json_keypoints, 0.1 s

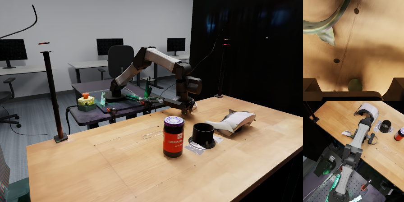R 412 251 17, -10 18 -98, -94 -34 3, 43. Camera 1139 -394 400, -82 47 -33, 50 86 0
{"arm": {"points": [424.4, 228.9, 134.6, 441.6, 261.4, 16.1, 382.7, 239.8, 18.3]}}

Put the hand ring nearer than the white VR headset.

{"arm": {"points": [424.2, 231.8, 143.6, 445.3, 266.4, 25.6, 381.0, 242.9, 27.1]}}
